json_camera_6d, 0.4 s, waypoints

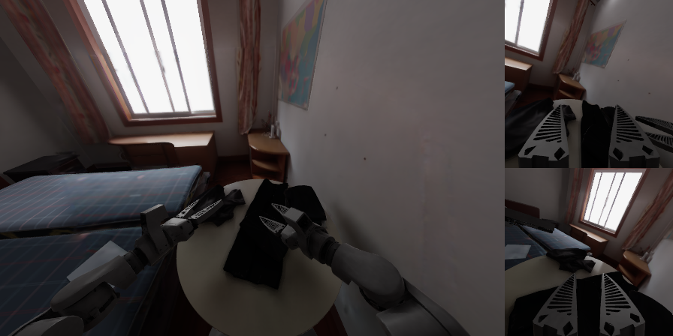R 64 174 548, -50 -11 86, 72 -60 35, 59. L -170 136 550, 47 -36 81, 83 -12 -54, 119. Base. Camera 668, -2 -84 -54
{"right": {"position": [0.064, 0.174, 0.548], "rotation": [-0.477, -0.793, -0.380, 0.722, -0.600, 0.345], "gripper": 0.059}, "left": {"position": [-0.170, 0.136, 0.550], "rotation": [-0.293, -0.924, -0.245, 0.834, -0.122, -0.538], "gripper": 0.119}, "base": [0.000, 0.000, 0.000]}

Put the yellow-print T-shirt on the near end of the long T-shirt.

{"right": {"position": [0.036, 0.298, 0.611], "rotation": [-0.419, -0.865, -0.277, 0.666, -0.500, 0.554], "gripper": 0.060}, "left": {"position": [-0.170, 0.136, 0.550], "rotation": [-0.293, -0.924, -0.245, 0.835, -0.122, -0.536], "gripper": 0.119}, "base": [0.000, 0.000, 0.000]}
